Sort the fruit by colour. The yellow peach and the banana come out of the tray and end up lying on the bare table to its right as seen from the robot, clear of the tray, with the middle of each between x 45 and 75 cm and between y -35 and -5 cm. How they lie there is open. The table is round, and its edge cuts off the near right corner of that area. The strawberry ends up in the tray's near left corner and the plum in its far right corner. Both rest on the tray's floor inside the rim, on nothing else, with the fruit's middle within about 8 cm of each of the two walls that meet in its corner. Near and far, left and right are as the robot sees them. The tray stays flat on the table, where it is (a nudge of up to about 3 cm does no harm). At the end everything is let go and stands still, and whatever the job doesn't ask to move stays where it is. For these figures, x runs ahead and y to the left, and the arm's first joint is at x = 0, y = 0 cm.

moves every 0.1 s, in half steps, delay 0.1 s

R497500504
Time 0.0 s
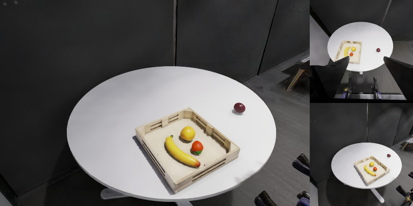C534 R586553363457563564583500556086

R488502512
R476506524496500497500
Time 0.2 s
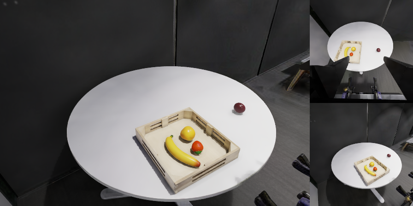C534 R585554364457564564583500556086

R462508536
R451516549495500495500
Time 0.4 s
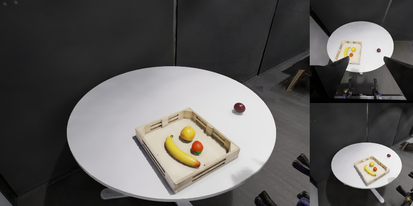C534 R582555367458565563583500556086

R440524557495498495500
R429534563493498495500
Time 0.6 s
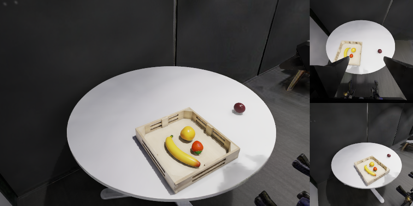C534 R576558373459567561583499556086

R420546566493500493500
R412560569493500493500
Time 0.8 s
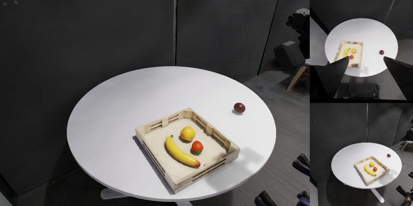C534 R570561378460569560582499557086

R408574568493500493500
R405586563493498493500
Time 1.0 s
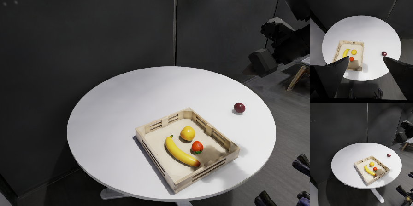C534 R561568384462572558582498557086

R405598558493498491500
R404608551493498491500
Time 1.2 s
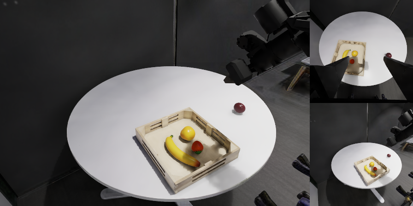C534 R552578390464575556582497557086

R408618542493500491500
R418622533493500493500
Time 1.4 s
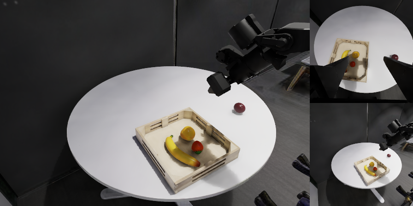C534 R542590395466577554582495558086

R427622525495500493500
R437618516495498493500
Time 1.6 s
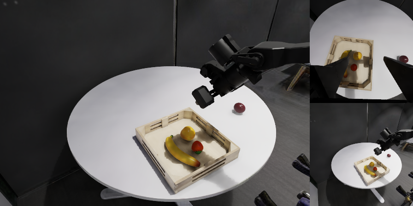C534 R535603397469580552581495558086

R446610507497498493500
R455596503497498493500
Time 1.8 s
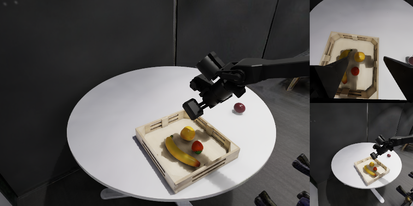C534 R529615399470581550581493558086

R467580501
R478560498498500498500
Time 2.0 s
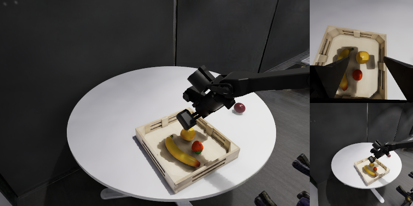C534 R525625398472582549580492559086

R486534500
R494512501
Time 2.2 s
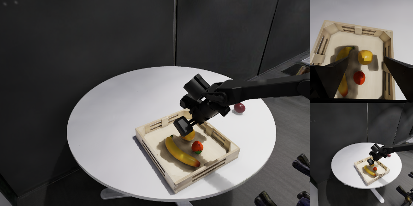C534 R523630398473583549580492559086

hold
hold
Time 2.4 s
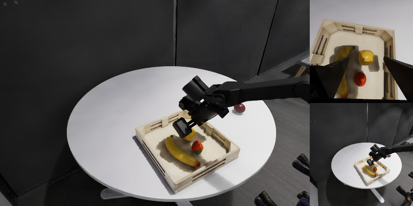C534 R523631398473583549580492559086

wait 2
R499508504
R500518510
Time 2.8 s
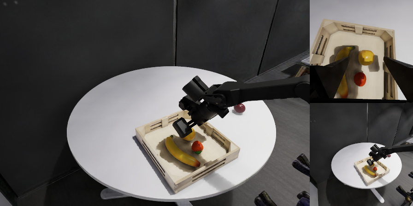C534 R523631398473583549580492559086

R498524510
R498526510
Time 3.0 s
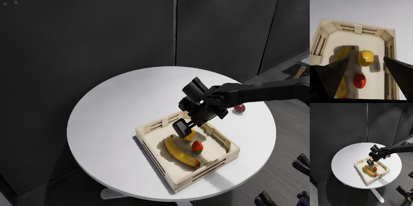C534 R523634399473583549581492558086

R497526508
R495524507
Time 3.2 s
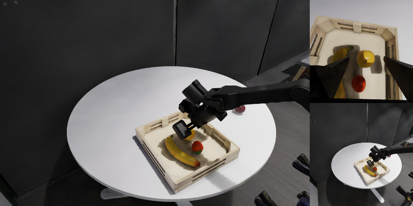C534 R523636400473583549581492558086

R497526508
R497524508
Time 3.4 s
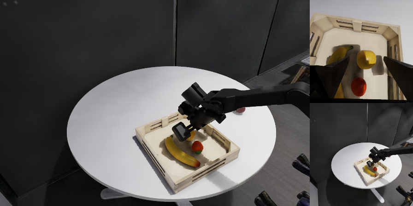C534 R523639400473583549581492558086

R499526506
R499526506
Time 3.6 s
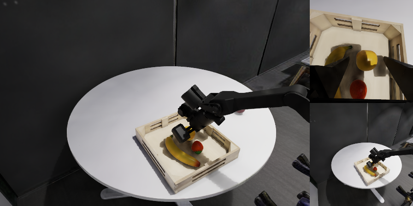C534 R523641401473583549581492558086

R497526506
R497526506
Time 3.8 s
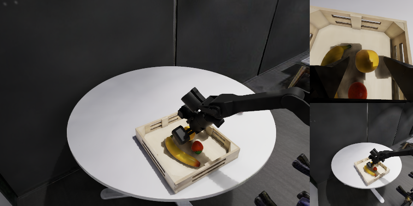C534 R523644402473583549581492558086

R497518504502500500482
R499512504502500500482
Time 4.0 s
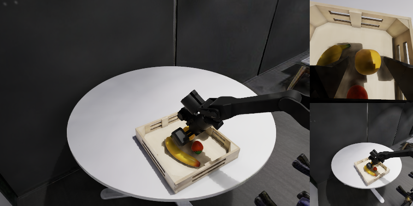C534 R522647402473583549581492558080

R500504502500500500464
R500502500500500500477
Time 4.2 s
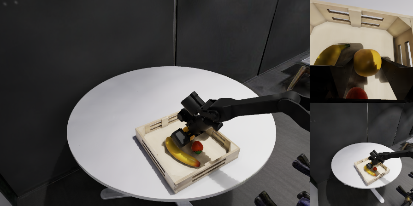C534 R522648402473582550581492558058

R498500500500500500482
R500500500500500500486
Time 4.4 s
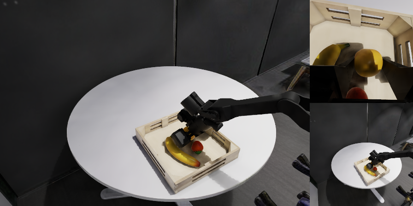C534 R522648402473583550581492558052

R498498500500500500486
R500500500500498500486
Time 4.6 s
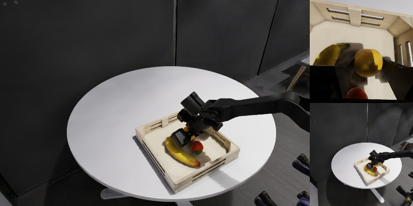C534 R522648402473583550581492558052

R503476496
R506454491
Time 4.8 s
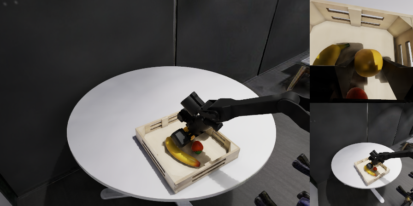C534 R523647402473583549581491558052

R514428488500502500490
R524414488
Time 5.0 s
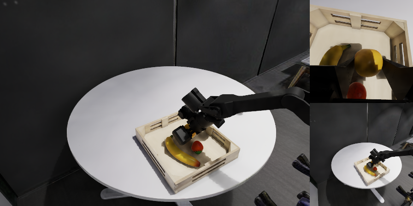C534 R524640401473583549581491559052

R544416491500506500490
R556422495500508500490
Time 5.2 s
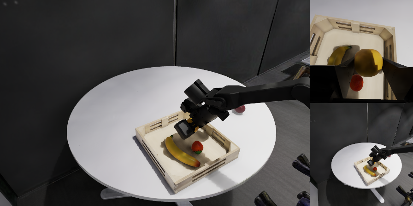C534 R526633400473583550581491558052

R538458500
R512486500
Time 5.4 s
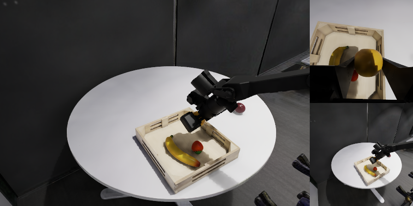C534 R531626401475583551583491555052

hold
hold
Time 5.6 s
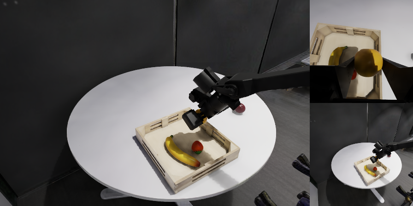C534 R532625400475583551583491555052

hold
hold
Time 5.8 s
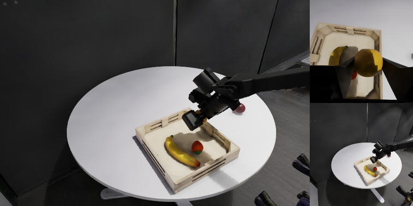C534 R532625400475583551583491555052

R507502505
R534512518500504500490
R571526536500510500490
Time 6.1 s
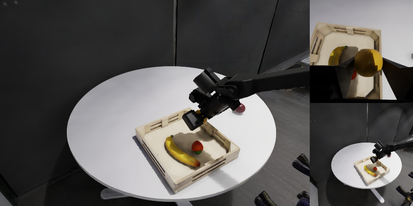C534 R533626401475583551583491555052

R603536549500514500490
R629542552500518500490
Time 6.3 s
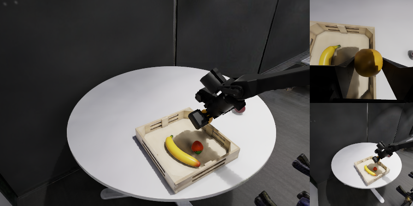C534 R541629405477583552585491551052

R647546544500518500490
R657544534500520500490
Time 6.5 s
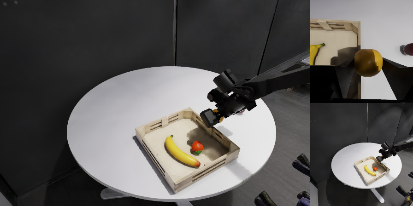C534 R559634411481583553589492544052

R655542521500520500490
R643538507500518500490
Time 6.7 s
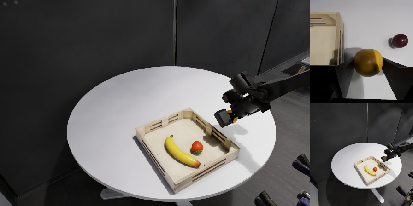C534 R571637413485583554592492539052

R622530498500514500490
R593522491500510500490
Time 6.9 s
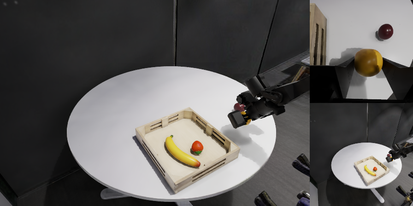C534 R585641413488583555594492533052

R556512491500506500490
R521504497
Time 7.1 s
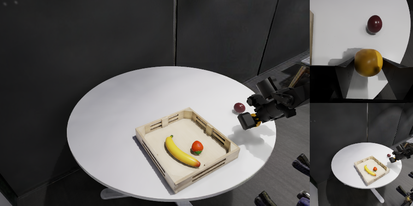C534 R594643412490583555595492530052

hold
hold
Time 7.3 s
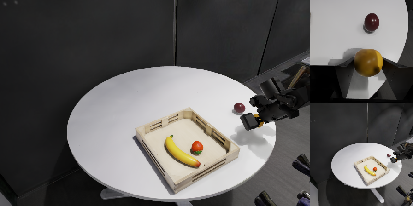C534 R595643412490583555595492530052

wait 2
R498510502
R499522504
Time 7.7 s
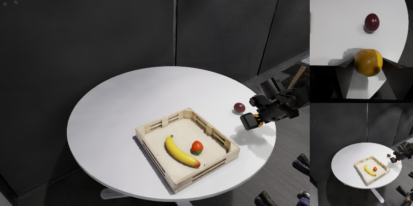C534 R595643412490583555595492530052

R501528506
R501528506
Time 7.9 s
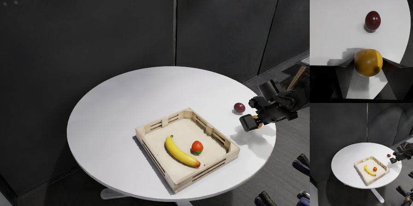C534 R595645413490583555595492530052

R501520504
R500512502
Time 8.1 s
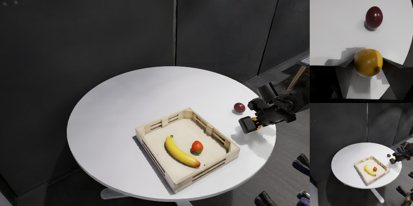C534 R595648413490583555595492530052

R502504502500502500523
R502502500500500500523
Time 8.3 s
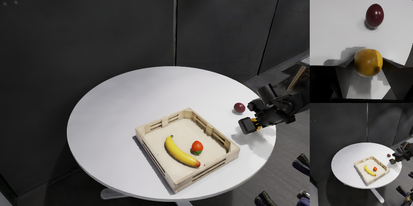C534 R595649413490583555595492530054

R500500500500500500517
hold
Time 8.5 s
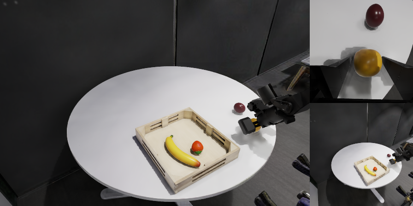C534 R595649413490583555595492530076

hold
hold
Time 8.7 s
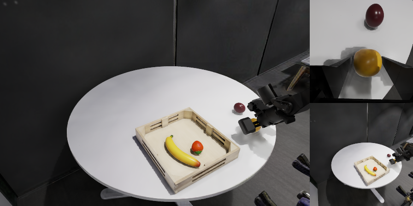C534 R595649413490583555595492530074

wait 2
R500474498
R499448496502500498500
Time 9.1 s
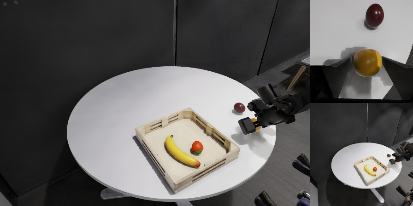C534 R595648413490583555595492530074

R492416513509496497500
R487404530515494494500
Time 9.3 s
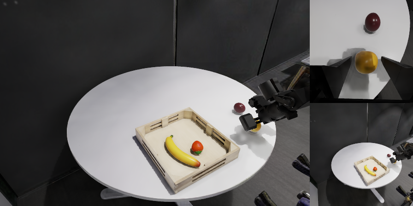C534 R594642413490582556595491530074

R492436525511496496500
R499478508
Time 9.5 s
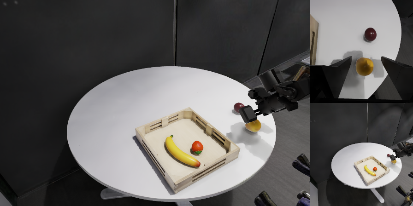C534 R593633417490579560594488532074

R500504498
R498504498
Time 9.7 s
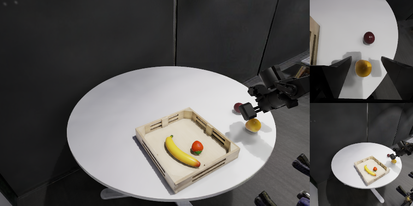C534 R593632417490579561594487532074

hold
hold
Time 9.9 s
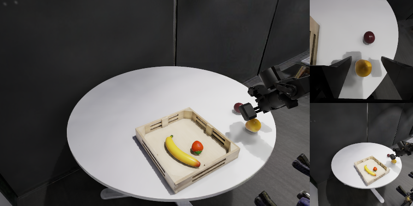C534 R593632417490579561594487532074

R496500513504498499500
R490496549513494496500
R482494586524490492500
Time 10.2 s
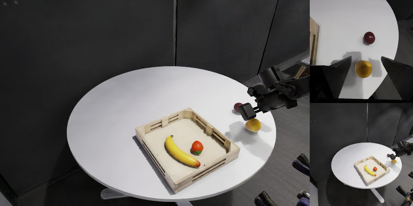C534 R592632419490578562594486533074

R481490604530488489500
R485494595528490488500
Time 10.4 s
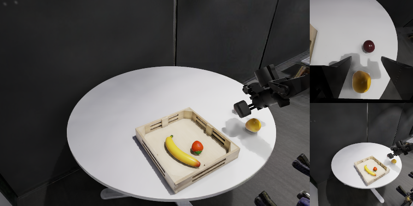C534 R590632429489573568592481535074

R488498563518492491500
R497500528507498495500
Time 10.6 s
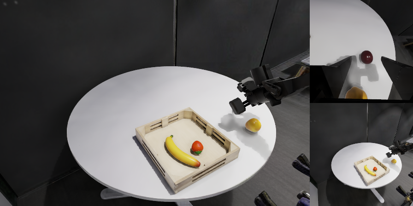C534 R588632439489566575589473537074

R501500506
hold
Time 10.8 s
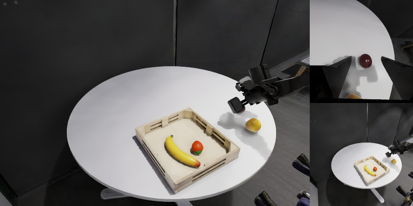C534 R588632440489565575589472537074

hold
hold
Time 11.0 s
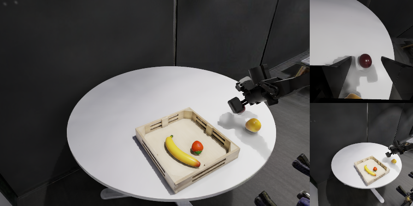C534 R588632440490566575589472537074

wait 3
R504510503
R503520507
R505528509
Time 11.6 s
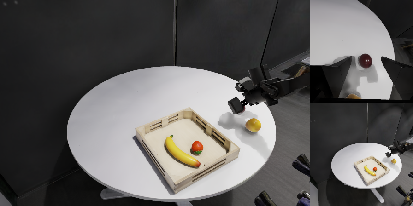C534 R588633440490566575589472537074

R506526511
R505526509
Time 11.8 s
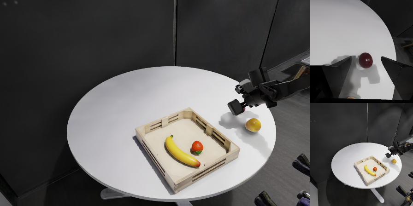C534 R589636441490566575589472536074

R507526509
R507528509
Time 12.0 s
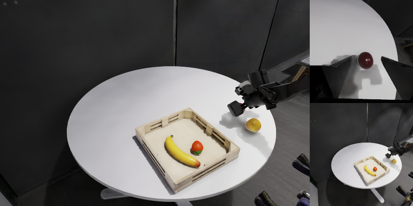C534 R590639442490566575589472536074

R505528509
R505526509
